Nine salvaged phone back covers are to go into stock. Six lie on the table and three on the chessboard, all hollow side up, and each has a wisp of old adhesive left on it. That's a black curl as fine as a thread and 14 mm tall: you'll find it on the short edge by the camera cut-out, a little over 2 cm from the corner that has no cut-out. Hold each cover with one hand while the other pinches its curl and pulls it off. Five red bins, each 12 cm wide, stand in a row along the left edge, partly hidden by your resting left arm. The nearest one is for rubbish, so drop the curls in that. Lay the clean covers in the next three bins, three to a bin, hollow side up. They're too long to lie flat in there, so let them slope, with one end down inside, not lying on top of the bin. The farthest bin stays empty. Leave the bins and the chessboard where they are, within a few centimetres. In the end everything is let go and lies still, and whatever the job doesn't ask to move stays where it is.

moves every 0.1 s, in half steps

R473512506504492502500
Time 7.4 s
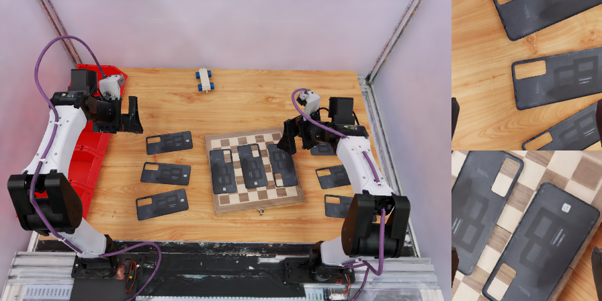C561 R550710379442563552579525557092 L428705384534583545594472482091

R446524509507482504500
R437528512508480503500
R423526520513474505500
R418518527518472508500
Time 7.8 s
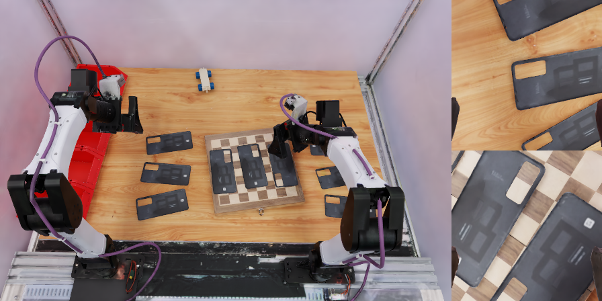C561 R542716379438563547573525564092 L428705384534583545594472482091

R407514532521470511500
R400512531521468511500
R394504530521466513500
R393498529522464515500
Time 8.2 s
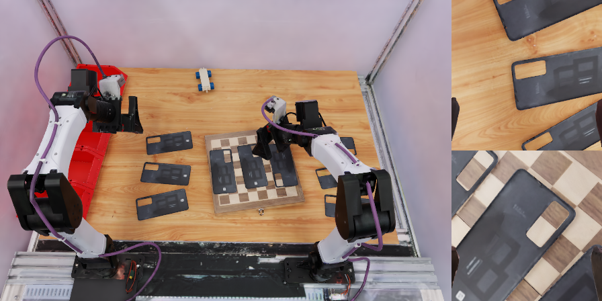C561 R528722381431560540563523574092 L428705384534583545594472482091

R391490530522464515500
R390480534525464515500
R387468540529464517500
R385462544532464517500
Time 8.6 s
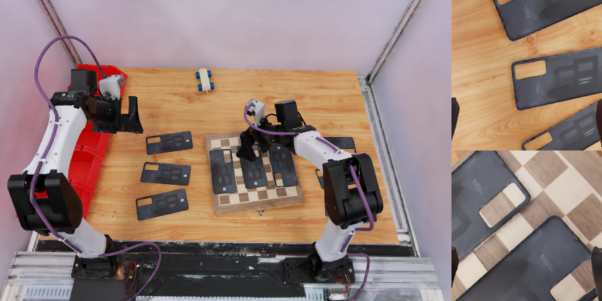C561 R514726383423556532551522583092 L428705384534583545594472482091

R387462543531464518500
R385466541529462517500
R415464532525470515500
R414464528522470515500
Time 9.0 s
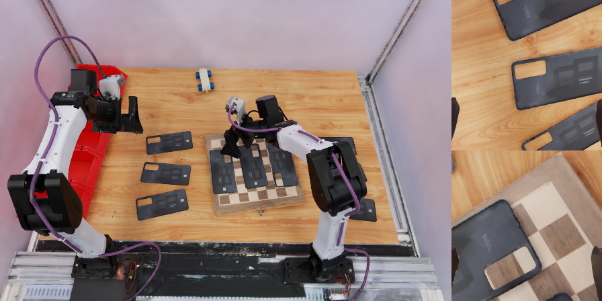C561 R501727387418551524538518591092 L428705384534583545594472482091

R411466525522470515500
R394466530523466516500
R385474526523462516500
R385478523523460516500
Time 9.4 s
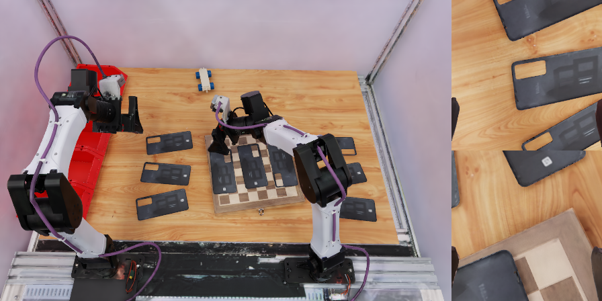C561 R488728390413547516526514596092 L428705384534583545594472482091

R387476523523460516500
R417472517519470515500
R420478511518470513500
R418486509515468513500
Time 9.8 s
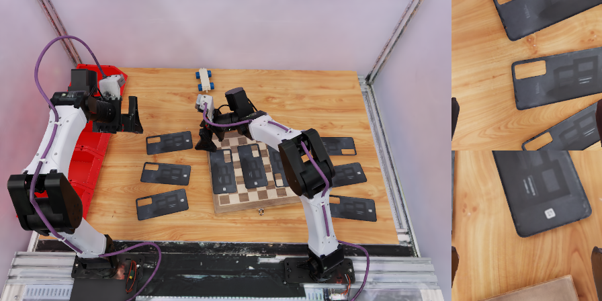C561 R476729394410543509513508599092 L428705384534583545594472482091

R400490514519462515500
R395508508518460513500
R404520500514460512500
R417518499512464510500
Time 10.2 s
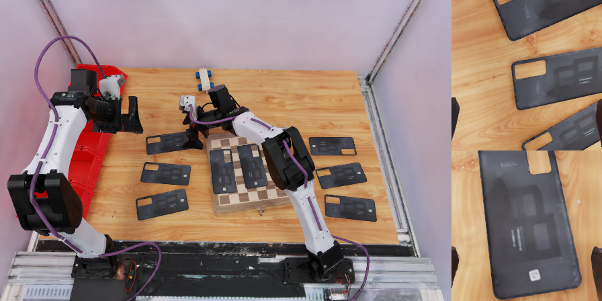C561 R462733397408540498498500600092 L428705384533583545594472482091

R435510498510470510500
R449506493507476507500
R458502490504480507500
R464500490503482506500
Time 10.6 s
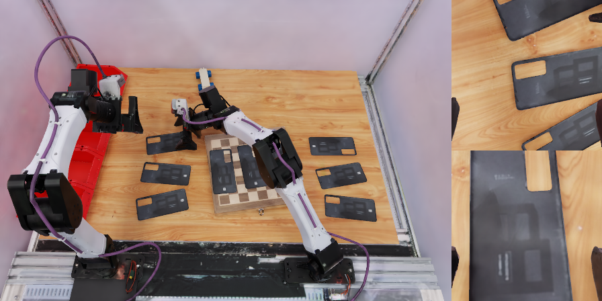C561 R456738399408539492490498600092 L428705384533583545594472482091

R466500490501484504500
R471500489501484504500
R474496486501486504500
R478496485500488503500
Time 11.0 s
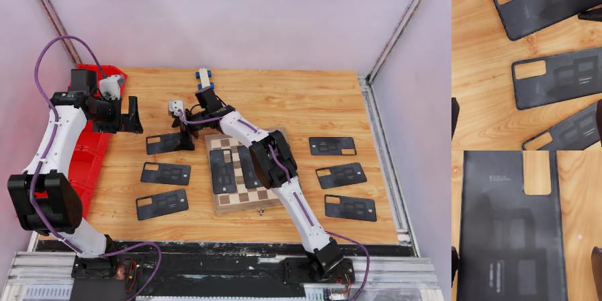C561 R454742399409541489488498599092 L428705384533583545594472482091

R479496484497490503500
R479496487499492501500
R481494488499492501500
R482490489500494503500
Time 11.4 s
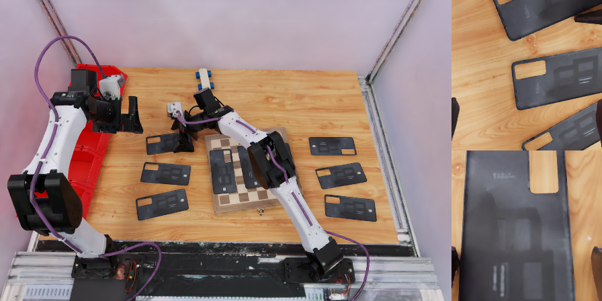C561 R454744398410542488487500599092 L428705384533583545594472482091

R483484494501494504500
R485484492501494504500
R485484492501494504500
R485484492503494506500
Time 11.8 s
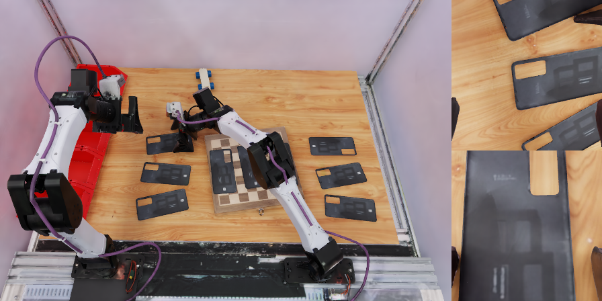C561 R453743398410542487486500599092 L428705384533583545594472482091

R486486494503494506500
R489488494501494504500
R493490496501496504500
R499494499
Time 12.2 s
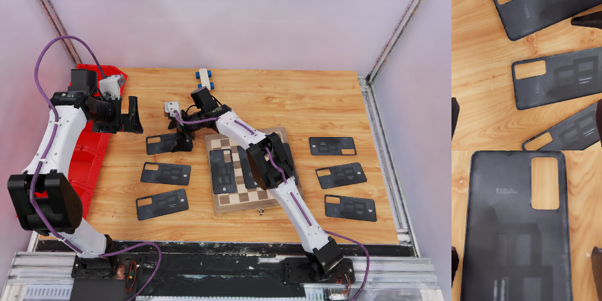C561 R451742398410541486484499599092 L428705384533583545594472482091

hold
hold
hold
hold
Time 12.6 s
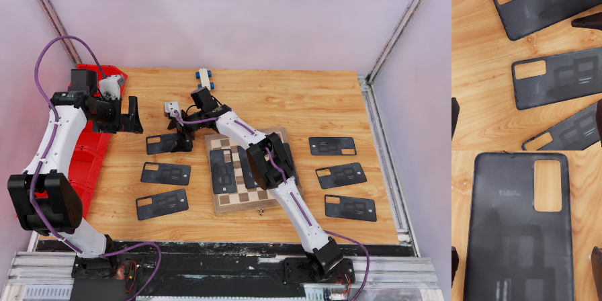C561 R451741397410540485484499599092 L428705384533583545594472482091

hold
R503508497 L503522503501494504460
R503512494 L503544506501486510460
R502512496499500499500 L507572510504478516460
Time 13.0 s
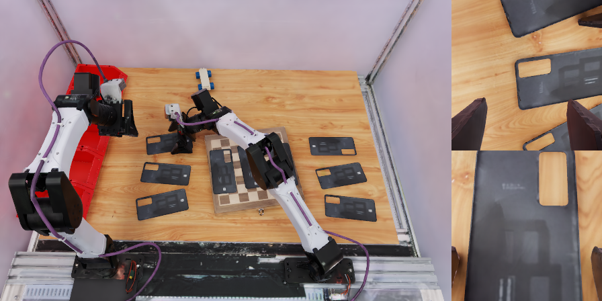C561 R451744396410540485483500599092 L428711382530585543595474486051

R499500499 L512576522508474520469
R501504499 L510572534515470522473
R501506499 L507566546519466523486
R501506499 L507568551520464525500
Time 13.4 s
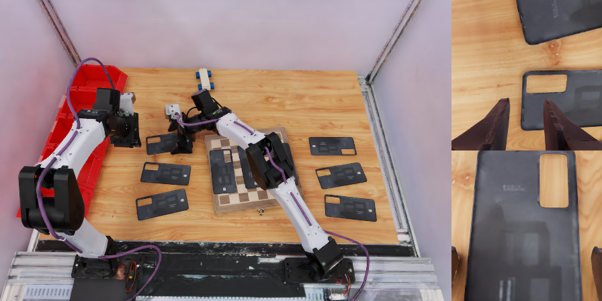C561 R451744396410540484483500599092 L430725382516588545599484497023

R501508499 L507576551519464523500
R503516497496502493500 L509578554516464523500
R506524497495504491500 L508574553515464522500
R507524496495504491500 L507546548516472518500
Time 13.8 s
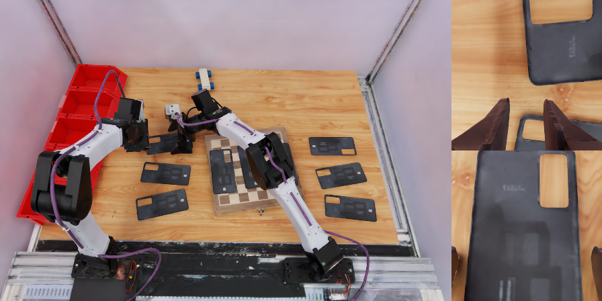C561 R451744396410540484483500599092 L433738386500588548599495510023

R510538493492504488500 L502520537515480510500
R515550489489506485500 L498500527514486506500
R519562488486506483500 L496492523513492502500
R522570485484508480500 L498496515510494502500
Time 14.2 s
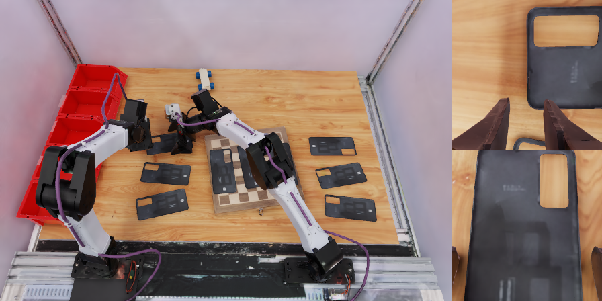C561 R451744396410540484483500599092 L433740389495586551599497515023

R523578484482508478500 L501496513507496502500
R525578482482508478500 L501498510507498502500
R526584481481508477500 L503498509
R528590480480508475500 L503498506
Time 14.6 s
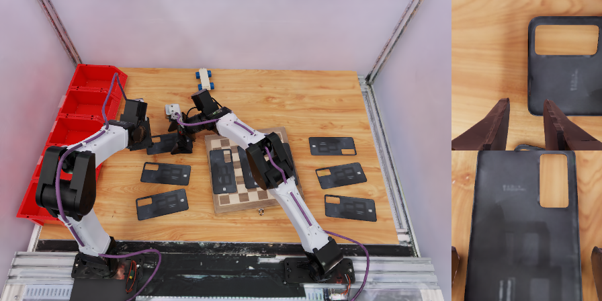C561 R451744396410540484483500599092 L433739390493585553599497517023

R529596478480510472500 L503498503
R532600476478510471500
R533606474477510470500
R533606474477510470500
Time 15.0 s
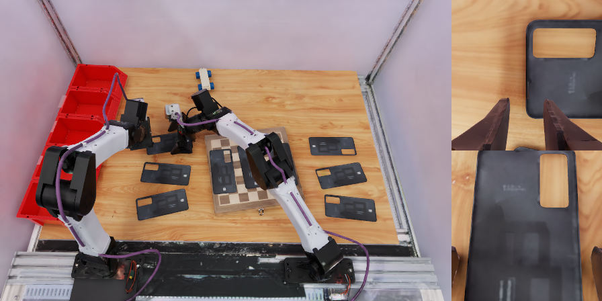C561 R451744396410540484483500599092 L433739390493584554599497516023

R533606474477510470500
R535606476477510470500
R533604474477510470500
R533604474477510470500
R533604477478510471477
R533604477478510471477
R533604477478510471483
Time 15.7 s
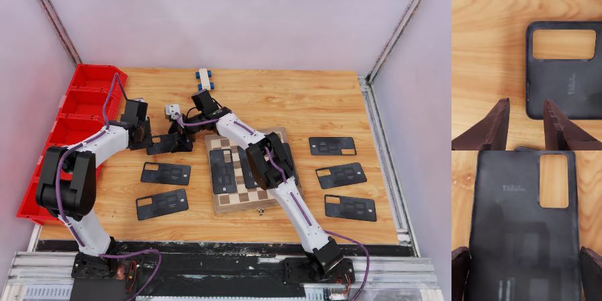C561 R451744396409539484482500598076 L433739390493584554599497516023

R533600477478510471494
R533600477478510471494
R532600476478510471494
R533602477478510471504
R533600477478510471500
R533600477478510471500
R532600476478510471500
R533600477478510471500
R533600477478510471500
R533600477478510471500
R533600477478510471500
R533600477478510471500 L501508499497500500500
R532600476478510471500 L501514499496500501500
R532600476478510471500 L503520500493500501500
R533602477478510471500 L503526500491500503500
R533600477478510471500 L500530500490500501500
R533600477478510471500 L501528501491500503500
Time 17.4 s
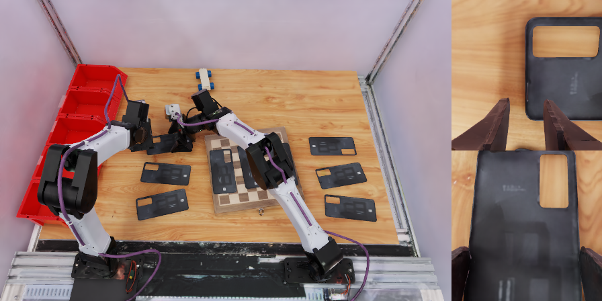C561 R451744396409539484482500598076 L433742389493586551599498516023

R532600476478510471500 L501520504493500501500
R533600477478510471500 L501516507
R533600477478510471500 L501512507
R532602476478510471500 L501508510
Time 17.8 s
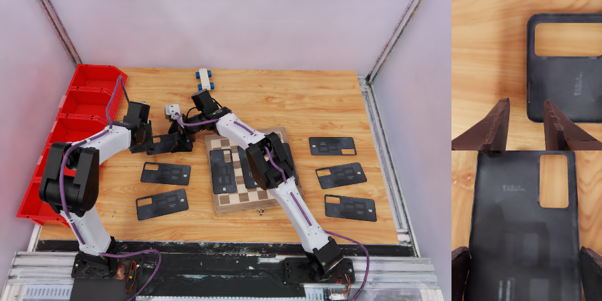C561 R451744396409539484482500598076 L433743389493586550599499516023

R533600477478510471500 L501506510
R532600478478510471500 L501506510
R533600477478510471500 L501506510
R533600477478510471500 L501504510
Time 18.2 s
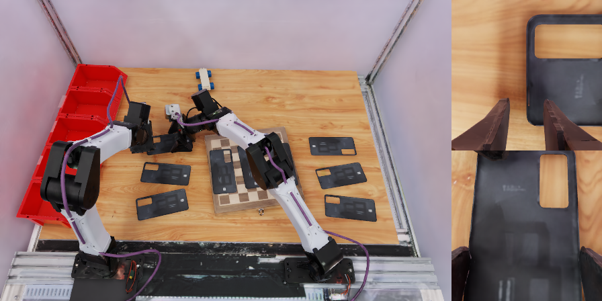C561 R451744396409539484482500598076 L433745389492587549599499516023

R533600477478510471500 L503498509
R532600476478510471500 L501496507
R532602476478510471500 L500496503
R533600477478510471500
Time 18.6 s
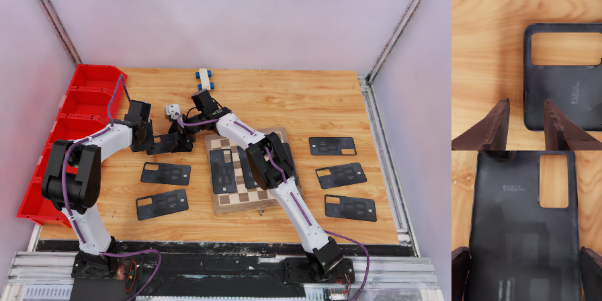C561 R451744396409539484482500598076 L433744390493587549599499516023

R533600477478510471500
R533602477478510471500
R532600478478510471500
R533600477478510471500 L500500500500500500477
R533600477478510471500 L500500500500500500477
R533600477478510471500 L500500500500500500485
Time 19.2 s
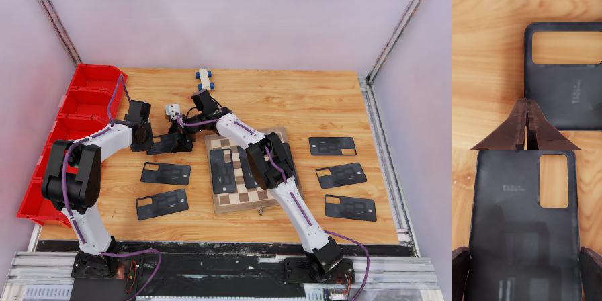C561 R451744396409539484482500598076 L433744390492587549599499516001

R532600476478510471500
R533602477478510471500
R533600477478510471500
R533600477478510471500 L500494506503500500500
R532600476478510471500 L501490510506500500500
R532600476478510471500 L501482513510500499500
R532600476478510471500 L502474517511498498500
R533600477478510471500 L495462513514498498500
R533600477478510471500 L488450511516496496500
R533602477478510471500 L484440509519494496500
R533600477478510471500 L481434506519494496500
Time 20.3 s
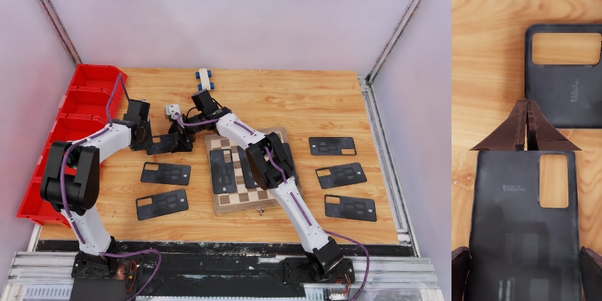C561 R451744396409539484482500598076 L433741391493585551599498517001

R532600478478510471500 L483442502517494498500
R532602478478510471500 L485466498510496499500
R532600478478510471500 L488488493
R532600478478510471500 L489496491
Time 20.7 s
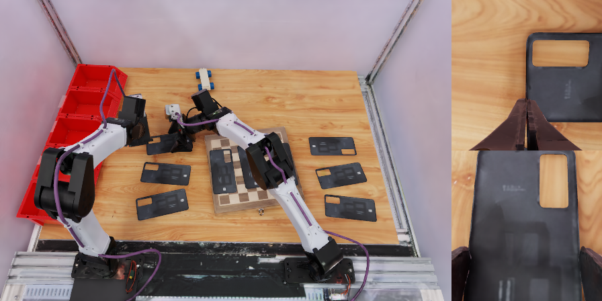C561 R451744396409539484482500598076 L432736392493583556598496517001

R532600478478510471500 L489496491
R532600478478510471500 L489496491
R533600477478510471500 L490496490
R532600478478510471500 L493496493
R532600478478510471500 L497494497
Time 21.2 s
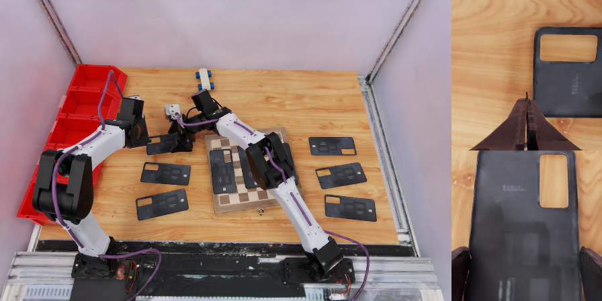C561 R451744396409539484482500598076 L431736391493583556598496518001

R533600477478510471500 L499496501
R532600478478510471500
R532600478478510471500
R532600478478510471500
R523572484484508480500 L489494491
R515544489491504487500 L477486481
R510526493493502493500 L471480475
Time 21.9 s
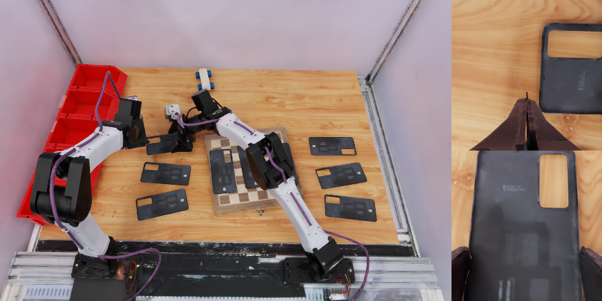C561 R451744396409539484482500598076 L429735389492582556598496520001

R509518495495502494514 L462468462497502500500
R506510497497502497500 L456464450494504500500
R503500500500502500500 L448466436492506500500
R503500503500502500489 L465480448492508500500
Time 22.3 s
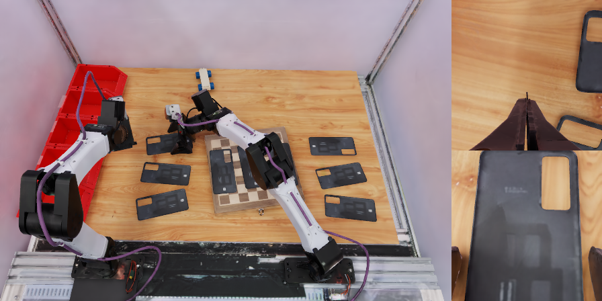C561 R451744396409538483481500598087 L420728384489581557597496523001

R500486506503502500495 L468482445492510500500
R497472508506502503500 L467484444489510500500
R494460511508500506500 L456482432486510500500
R494460511508500506500 L464484446489508500500
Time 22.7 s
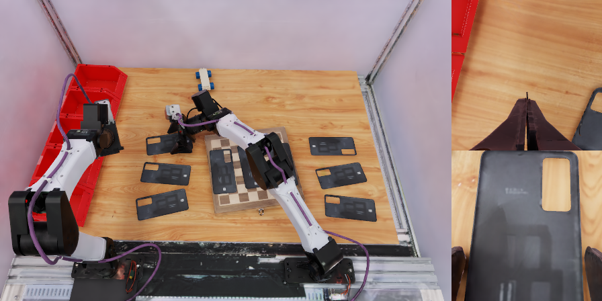C561 R451744395409537482481500598083 L412723377489582556597497523001

R491444514512500510509 L468486445490510498500
R487428515515498513509 L465494439487512498500
R482414516519496518506 L456494429487512498500
R484414515518496516500 L465496445490510498500
